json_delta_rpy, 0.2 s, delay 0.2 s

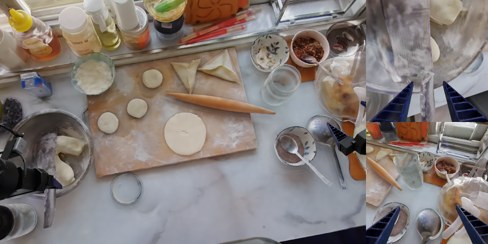R 337 -431 176, 76 28 -59, 36 -93 1, 103. L 296 344 87, -8 -30 -95, 2 -95 30, 55. Camera 201 8 1013, 22 -4 -97, -18 -98 0

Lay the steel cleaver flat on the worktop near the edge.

{"left": {"position": {"x": 0.4, "y": 0.1, "z": 0.3}, "grip": 0.00}}
